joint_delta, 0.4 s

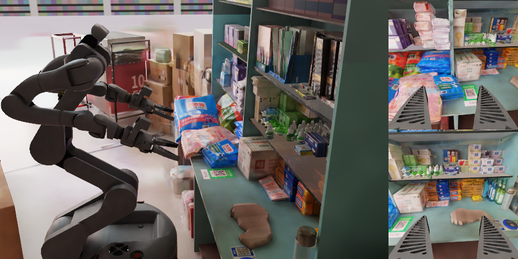R joints -128 3 8 -163 6 -17 6, 339 -252 303, 92 2 -39, 1 -100 -3, 119. L joints 128 -3 -9 -163 -4 18 -6, 339 261 303, 92 0 -39, -1 -100 -2, 119. Base. Camera 276 -1794 966, 8 94 -34, 100 -9 0

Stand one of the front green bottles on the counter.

L501500500500500499500500 B504500500
